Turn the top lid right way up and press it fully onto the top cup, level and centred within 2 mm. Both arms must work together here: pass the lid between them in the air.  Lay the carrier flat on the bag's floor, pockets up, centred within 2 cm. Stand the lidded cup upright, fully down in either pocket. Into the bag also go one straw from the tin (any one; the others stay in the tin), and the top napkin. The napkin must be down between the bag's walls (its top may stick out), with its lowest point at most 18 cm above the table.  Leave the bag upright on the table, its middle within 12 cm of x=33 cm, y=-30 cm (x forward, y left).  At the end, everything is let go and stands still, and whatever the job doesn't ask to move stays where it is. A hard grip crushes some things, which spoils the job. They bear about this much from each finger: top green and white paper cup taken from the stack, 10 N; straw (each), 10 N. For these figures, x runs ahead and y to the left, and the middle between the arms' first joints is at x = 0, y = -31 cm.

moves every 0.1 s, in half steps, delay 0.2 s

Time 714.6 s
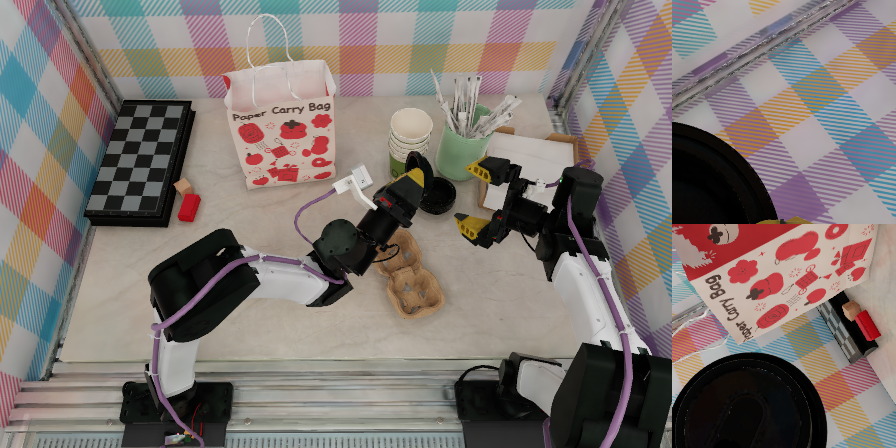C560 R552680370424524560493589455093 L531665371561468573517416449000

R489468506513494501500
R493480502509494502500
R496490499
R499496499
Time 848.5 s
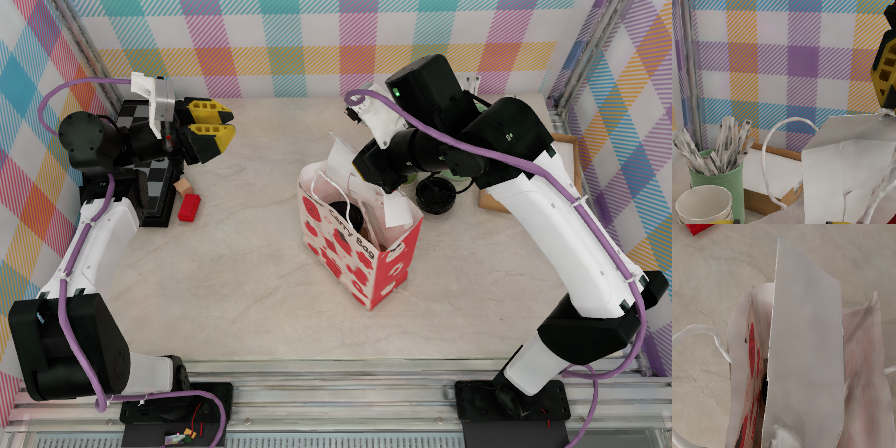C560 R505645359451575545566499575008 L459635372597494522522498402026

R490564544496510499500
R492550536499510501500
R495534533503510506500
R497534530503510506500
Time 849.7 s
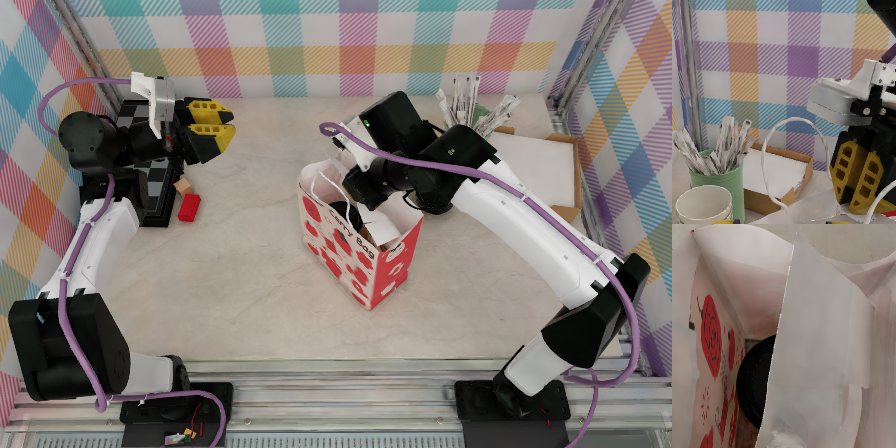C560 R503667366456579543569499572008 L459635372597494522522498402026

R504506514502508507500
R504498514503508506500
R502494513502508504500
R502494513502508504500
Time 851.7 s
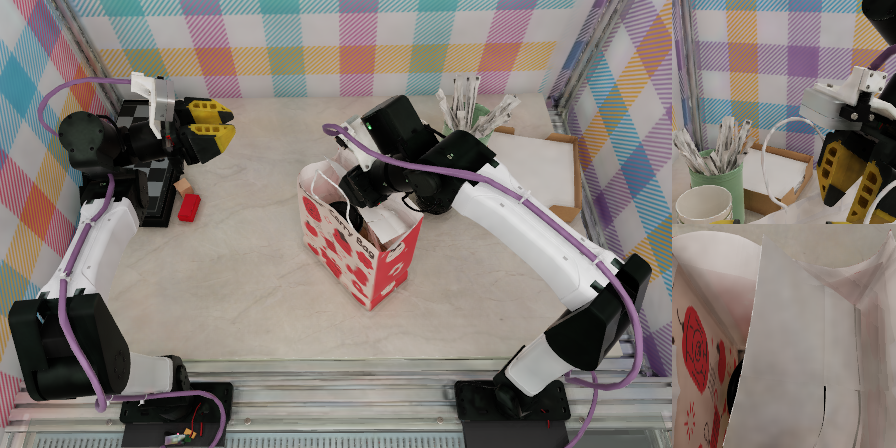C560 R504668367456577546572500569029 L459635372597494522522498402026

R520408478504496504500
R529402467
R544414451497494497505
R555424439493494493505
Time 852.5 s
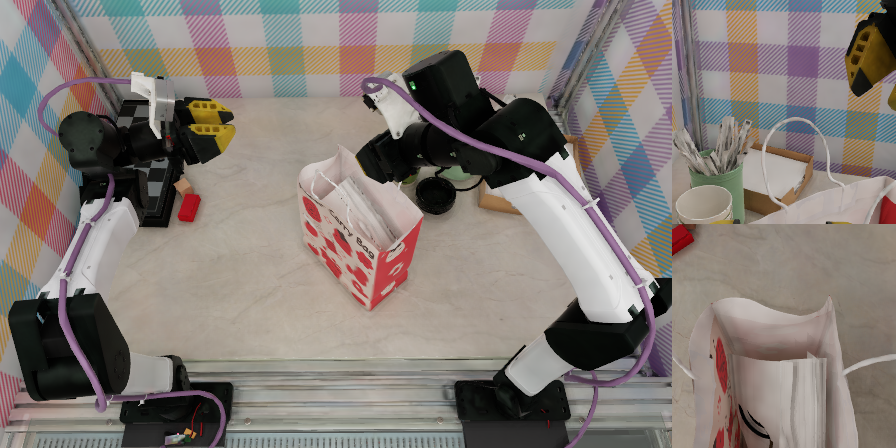C560 R513638360452570553573500568049 L459635372597494522522498402026

R534518450482492484510
R525522460485492487500
R518516468488492489500
R517508469491492492500
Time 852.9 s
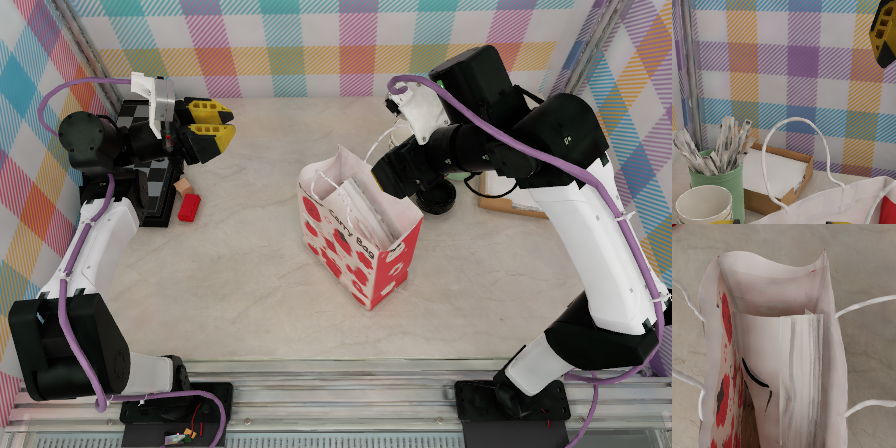C560 R519636353455575548573500568068 L459635372597494522522498402026

R517502469493492493500
R515500471493492493500
R511504475494492495500
R507506480494492495500
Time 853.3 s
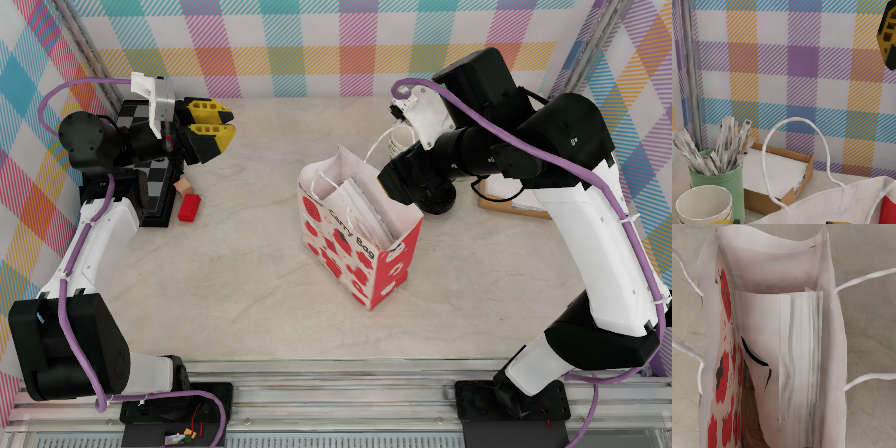C560 R521636351456576547573500568068 L459635372597494522522498402026

R503512484493492493500
R503512484494492495500
R502510486494494495500
R501510487494494495500
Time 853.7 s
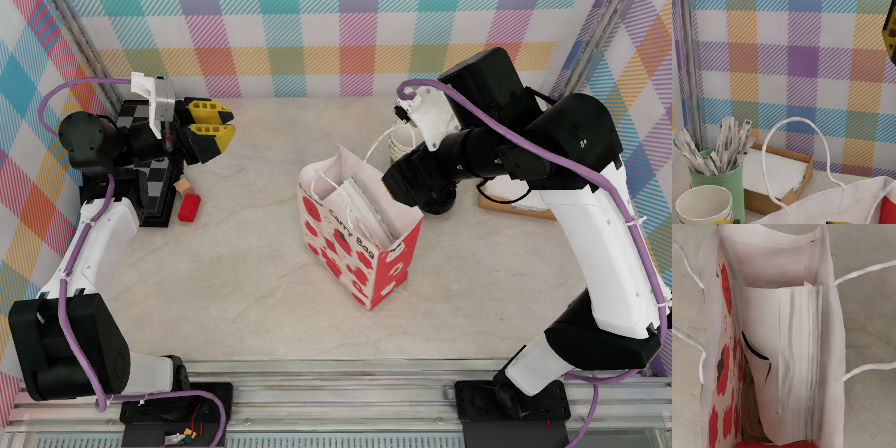C560 R522635351456577547573500568068 L459635372597494522522498402026

R501510487496494496500
R497506492497494497500
R494504495
R496504496
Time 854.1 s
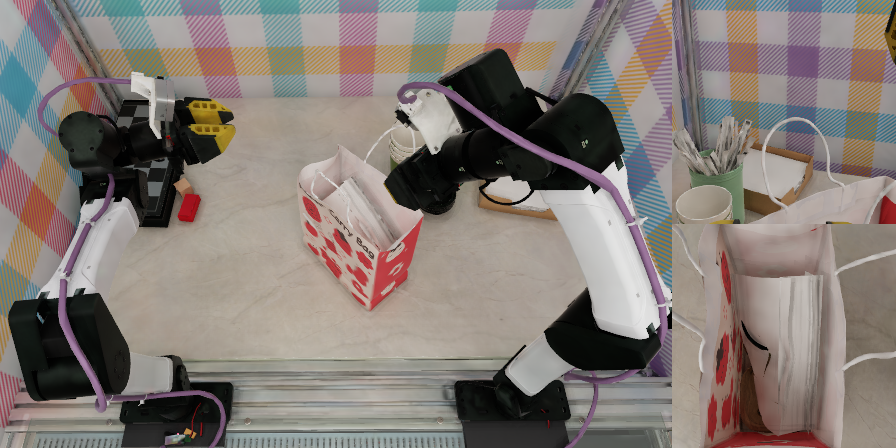C560 R522636349457578545572499569068 L459635372597494522522498402026

R496502499
hold
hold
hold
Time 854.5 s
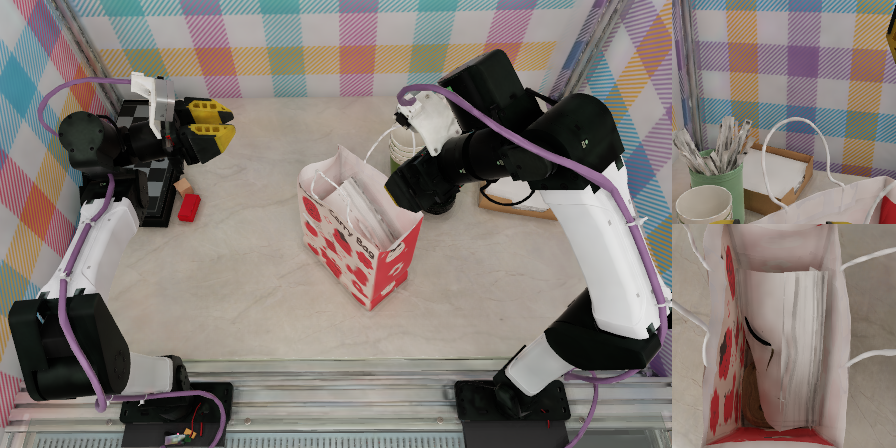C560 R522636349457579544571499570068 L459635372597494522522498402026

hold
hold
hold
hold
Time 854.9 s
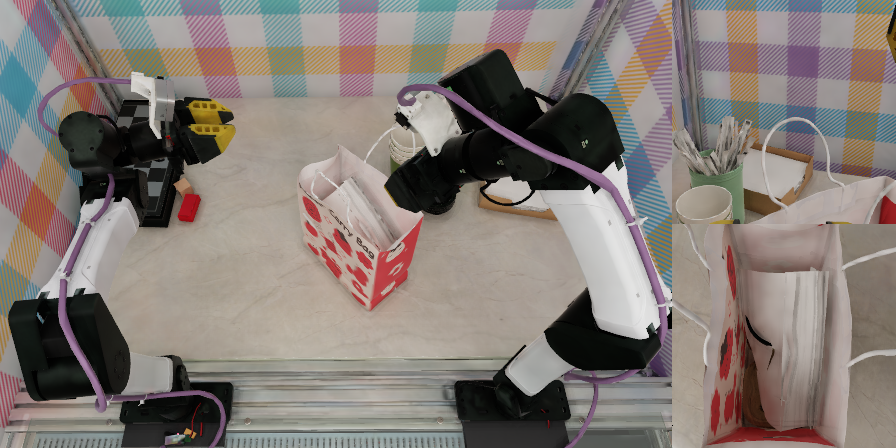C560 R522636349457579544571499570068 L459635372597494522522498402026

hold
hold
hold
hold
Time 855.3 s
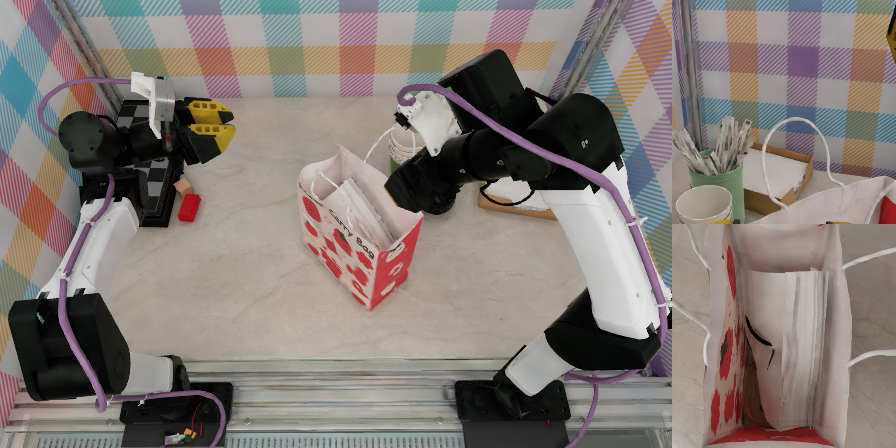C560 R522637349457579544571499570068 L459635372597494522522498402026

hold
hold
hold
hold
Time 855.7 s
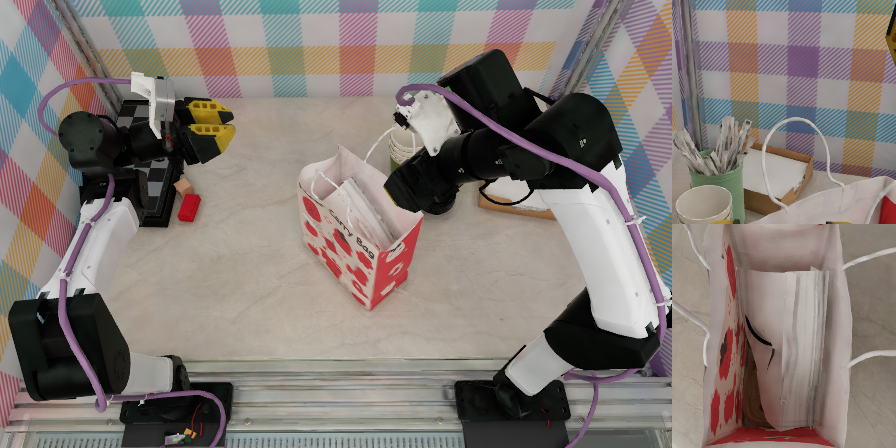C560 R522637349457579544571499570069 L459635372597494522522498402026

done
